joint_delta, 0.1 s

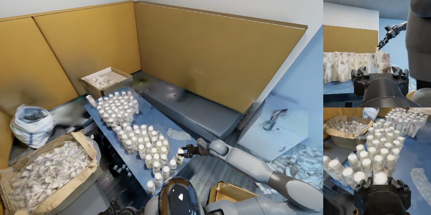R joints -74 -35 49 126 98 -22 -26, 387 -81 215, 26 64 -72, 93 -38 0, 41. L joints 139 -66 -74 -117 -66 -32 82, 138 256 128, 61 -79 10, -79 -61 0, 82. Camera -43 57 1143, 68 -1 -73, 0 -100 0

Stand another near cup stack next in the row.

R471501495513487525527482 L500500500500500500500501
